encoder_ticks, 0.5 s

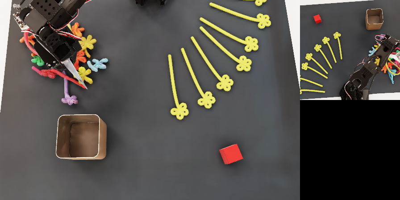R joints 42 31 -20 79 -7, 187 -168 33, 0 0 -100, -63 78 0, 16. Camera 385 14 561, -24 -1 -97, -4 100 0
2529,2402,1824,2946,1969,16

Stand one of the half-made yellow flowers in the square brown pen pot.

2522,2396,1746,3030,1969,31
